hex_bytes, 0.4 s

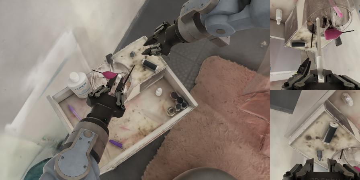R 30 694 327, -52 85 11, -21 -1 -98, 27. L -42 625 211, 25 53 81, -92 -12 36, 12. Camera 876, 0 96 28, 100 0 0

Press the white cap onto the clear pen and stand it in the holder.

800800800800800800BA3A3A7F995D7FE7FD804FFF
